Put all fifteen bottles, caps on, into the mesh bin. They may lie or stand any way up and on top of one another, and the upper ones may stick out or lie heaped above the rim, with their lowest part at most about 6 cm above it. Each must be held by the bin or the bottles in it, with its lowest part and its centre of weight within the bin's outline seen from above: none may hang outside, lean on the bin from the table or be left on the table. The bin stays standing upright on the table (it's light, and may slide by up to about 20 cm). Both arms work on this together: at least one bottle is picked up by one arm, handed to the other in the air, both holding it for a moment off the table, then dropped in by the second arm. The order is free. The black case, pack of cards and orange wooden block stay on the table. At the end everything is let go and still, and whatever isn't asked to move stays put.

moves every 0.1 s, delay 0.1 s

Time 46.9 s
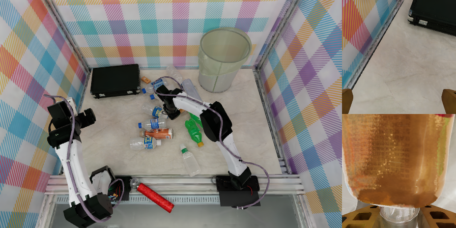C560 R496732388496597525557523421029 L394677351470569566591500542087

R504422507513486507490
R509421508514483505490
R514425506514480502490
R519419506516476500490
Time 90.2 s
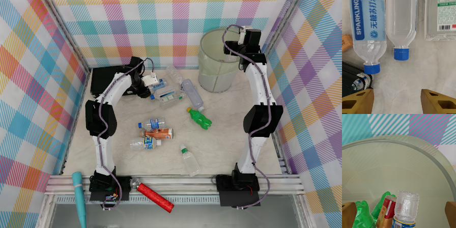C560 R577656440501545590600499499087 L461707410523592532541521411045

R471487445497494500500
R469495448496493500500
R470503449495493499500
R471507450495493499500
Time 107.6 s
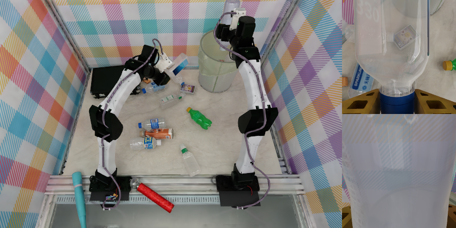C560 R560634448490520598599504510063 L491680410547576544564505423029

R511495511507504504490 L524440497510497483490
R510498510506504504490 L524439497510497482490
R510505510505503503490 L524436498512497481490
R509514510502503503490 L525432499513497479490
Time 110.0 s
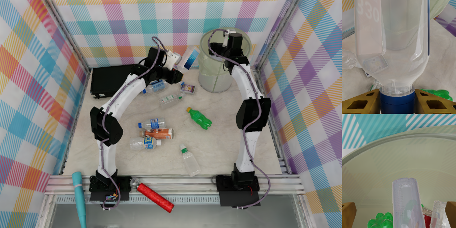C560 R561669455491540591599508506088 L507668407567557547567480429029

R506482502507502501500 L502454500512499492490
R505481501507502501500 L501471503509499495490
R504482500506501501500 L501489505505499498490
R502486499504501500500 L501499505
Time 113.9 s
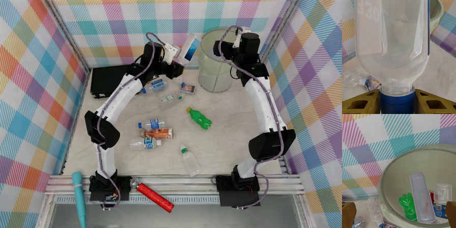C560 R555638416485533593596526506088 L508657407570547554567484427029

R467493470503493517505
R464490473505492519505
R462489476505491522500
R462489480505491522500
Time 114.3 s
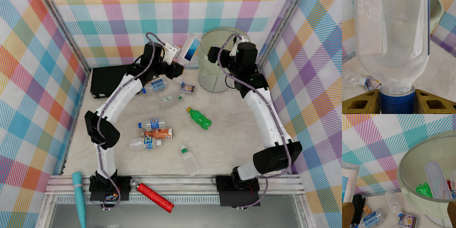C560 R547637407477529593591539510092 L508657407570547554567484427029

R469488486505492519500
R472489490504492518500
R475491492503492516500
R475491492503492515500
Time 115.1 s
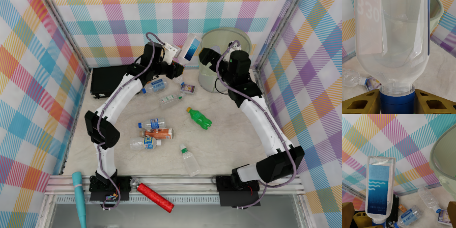C560 R536635403465518592576563517092 L508657407570547554567484427029

R482494497502494512500
R481495497502494513500
R482497498502494511500
R486497498502494508500
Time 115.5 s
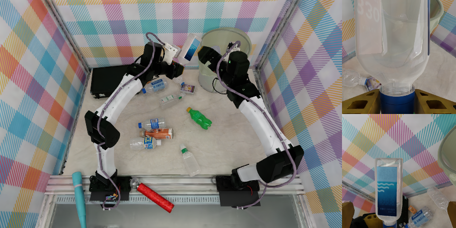C560 R534634403462515591569570517092 L508657407570547554567484427029

R489496498502495505500
R490498498502495503500
R491499498502495502500
R491500498502495501500
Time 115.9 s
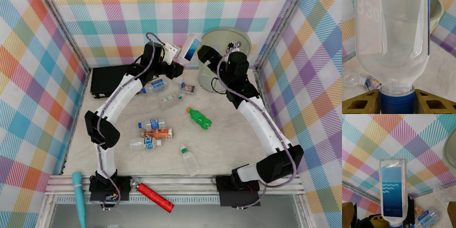C560 R533633403461512591567572519092 L508657407570547554567484427029

R491501498501495501500
R492501498501496501500
R494500498
R496500499
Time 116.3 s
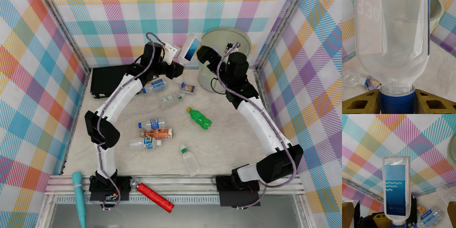C560 R531633403458511590565573522092 L508657407570547554567484427029

hold
hold
hold
hold
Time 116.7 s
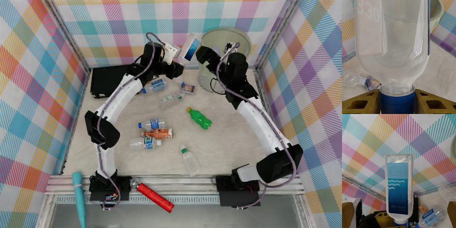C560 R531633403457511590565573523092 L508657407570547554567484427029

hold
R494504509
R487509518500499501500
R482510528500499502500
R481512536
R481505538500500502500
R483494537502500503500
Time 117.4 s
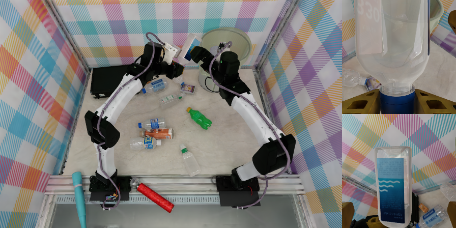C560 R524640413455513588564574521092 L508657407570547554567484427029

R485488534504500503500
R487490530503500502500
R488495526
R491497518
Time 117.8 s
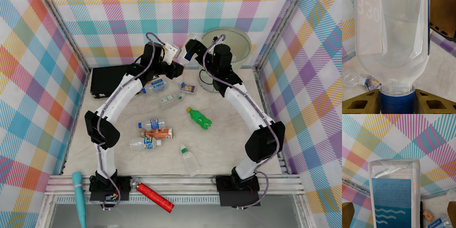C560 R520638420454510588562575523092 L508657407570547554567484427029

R493499516
R494499515
R494499516
R494501516
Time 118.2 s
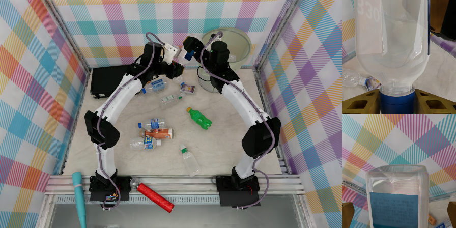C560 R518637424454509588562575524092 L508657407570547554567484427029

R494502515
R494502515
R494503515
R496503513
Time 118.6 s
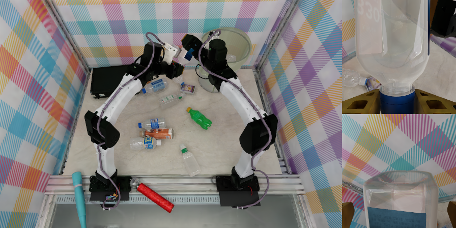C560 R517637426454509588562575525092 L508657407570547554567484427029

R497504510499501499475
R499504508499501499475
R499504507499501499487
R499504507
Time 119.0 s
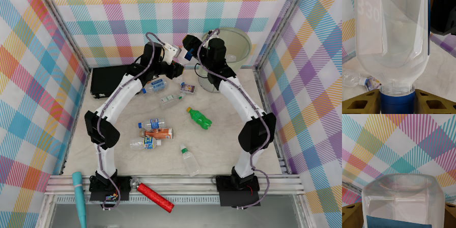C560 R516637427454508588562575525068 L508657407570547554567484427029

R499504507
R499505507
R500505504499501499460
R501504502499501499460
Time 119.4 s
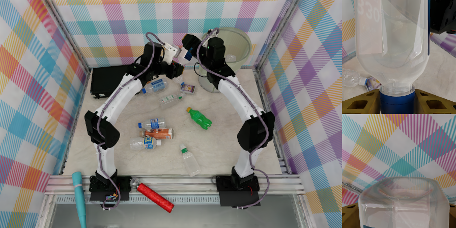C560 R516638429455509589562575524051 L507656407570547554567484427029

R500502500499500500477
R500501500499500500478 L501501501
R500501500499500500478 L502501501
R500501499499500500478 L501501501
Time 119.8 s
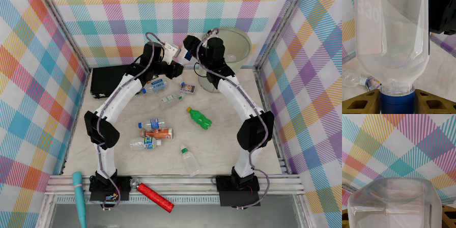C560 R516638429455509589562575524050 L507656407570547554567484427029

hold
hold
hold
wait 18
L501500501500500499530
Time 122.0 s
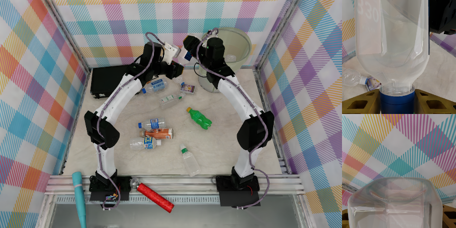C560 R516638429455510589562575524050 L507657407570547554567484427029

L501500501500500499530
L501500501500500499523
R501496501 L500503500
R501495501 L500504500
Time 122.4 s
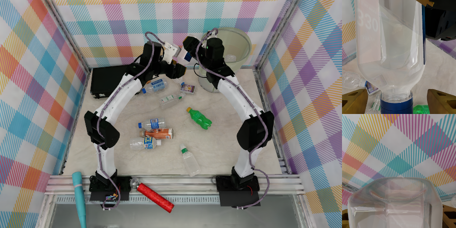C560 R516639428454511588563575522050 L508655407571546554566484427058

R501495501 L499505500
R501495501 L490499492
R501495501 L480492485
R507486502508501495490 L471487478
R514477504513503490490 L465477470
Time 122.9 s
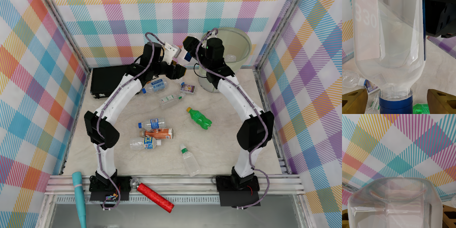C560 R516639428454511588563575523050 L507657406571547553566483427058

R524469509517505484490 L465479476502502508500
R533462512519508480490 L470491483503506516500
R543464517518510479490 L473512494501509523500
R548474520515512478490 L473530501500510528500
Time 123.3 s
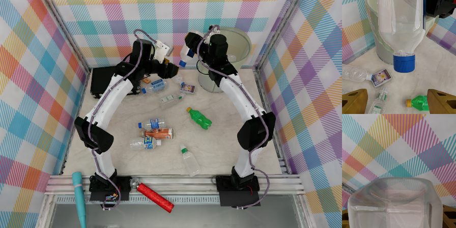C560 R522628430458503591572561532050 L498647402569547554565492424058

R535492517508510483490 L478541502496507524500
R533503520504510483490 L476551502494507525509
R534509524501511482490 L472548503495508526509
R541510528501513481490 L468543508497506523511
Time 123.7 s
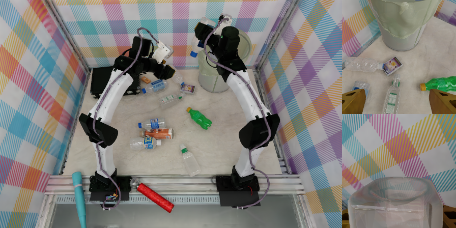C560 R532620434466497594583546531050 L493658406562562548558505419067

R548511529500514481490 L465544511497503519507
R547515529499514482490 L465547510496502517510
R545517529498513482490 L468550511495501515507
R543522531496512483490 L470553512495501514511
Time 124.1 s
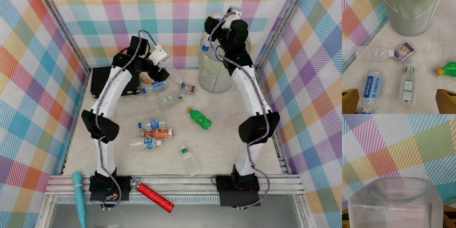C560 R545617440477496597592533523050 L485667411555569547556511418080

R543526532495512483490 L471554513495501513507
R541532533494511484490 L471552515496501513510
R539538533492511485490 L472548517497502512507
R531545533491509486490 L472547517497502512505
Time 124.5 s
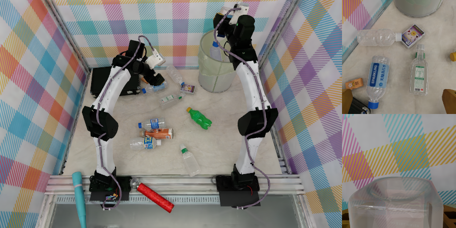C560 R556621448485499599597522515050 L477678416549575545555513417091

R525550533490507487490 L472549516497502512500
R514556530490505489490 L472550515496502512500
R508558527490504491490 L472550514495503512500
R500557523491502492490 L473550514495503511500
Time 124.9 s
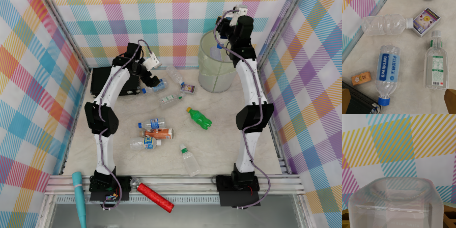C560 R558630455488506599598516511050 L472689421545578543553516417092

R494558521491501493490 L473548513496504511500
R496550517492501494490 L480532508498503509500
R492550516493500495490 L483526507499503508500
R488546514494500495490 L485525507498503507500
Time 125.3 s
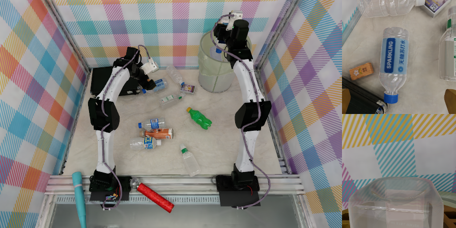C560 R557640458488512598599513511050 L466699425541582540550517415092

R486544513495499496490 L485528508497503507500
R490537512496500496490 L486525505497502506500
R493536512497500496529 L488518500497501505500
R496535511497501496529 L491509497498501504500
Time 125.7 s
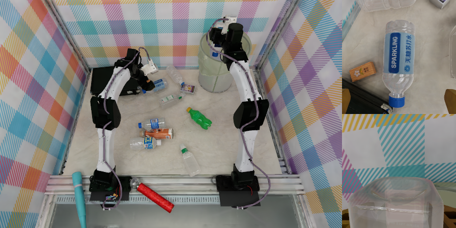C560 R553645459485515598598513513056 L464705428539583539548517414092

R496535511497501496521 L493507496498501504500
R495535510496500496500 L493508495498501504500
R495534510496500497500 L493508495497501504500
R496535510496501497500 L493507495497501504500
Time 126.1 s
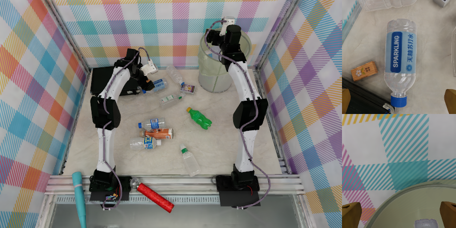C560 R552647459485515598598512513077 L464705428539583540547519414092

R495538510495500497500 L494507495497500503500
R495538510495500496500 L495506495497500502500
R496535509495501497500 L497505496497500501500
R498532509496501497500 L499505496
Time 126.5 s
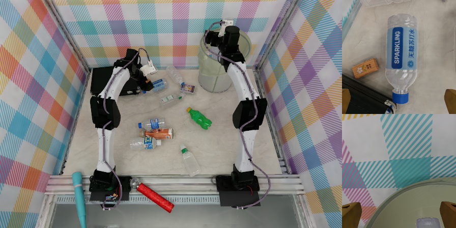C560 R550650459484517597598512514077 L463706428537585538547519414092

R499530508496501497500 L500504497
R500530508496501497500 L501502499
R500530509496501497500
R500527508496501497500
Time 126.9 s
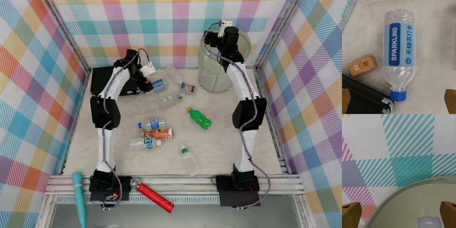C560 R550654461485519597598512513077 L462707427537585537546518413092

R500518505498501497500
R500505501 L501498500
R500495499 L501498500
R500491499 L501498500
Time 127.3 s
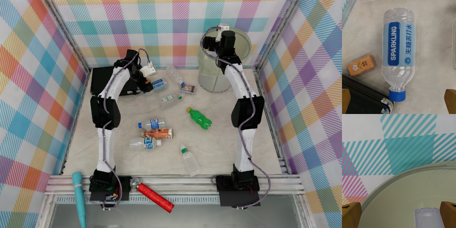C560 R550659462486522597599510512077 L462707427537586537546517413092

R501492499
R501494499 L501498500
R501495498
R501495498 L501498500
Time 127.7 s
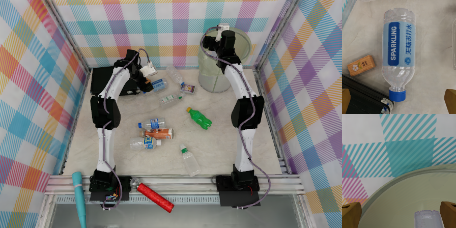C560 R550658461486522597599509513077 L462707427537586537546517413092

R501495498 L501498500
R501495498
R500496499
R500496499
R500496499
R500496499
R501496499
R500496499
R500496499
R500496499
R500496499
R494491487497498499500
R487486475494496498500
R479483464493494497500
R473482458492492496500
R469490458492491496500
R469501462490491496500
